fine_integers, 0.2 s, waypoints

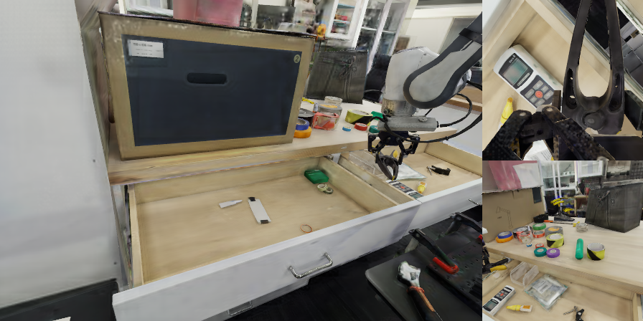R 427 -68 -10, -11 -19 -98, 73 66 -21, 61. Camera 33 705 311, 78 -42 -47, -43 -90 10
42686,-6764,-994,-12480,-28363,3348,6103

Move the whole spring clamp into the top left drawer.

42412,2553,-812,-8707,-30146,3240,2043
